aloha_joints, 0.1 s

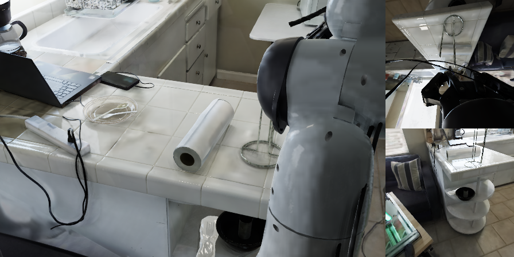R joints -14 9 -23 -89 46 93 -99, 596 -195 637, 36 57 -74, -84 54 0, 49. Camera -293 185 1037, 83 -12 -55, -15 -99 0
[-0.241, 0.150, -0.398, -1.550, 0.800, 1.620, -1.723, 0.57]

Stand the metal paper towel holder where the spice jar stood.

[-0.241, 0.165, -0.402, -1.533, 0.802, 1.615, -1.722, 0.57]
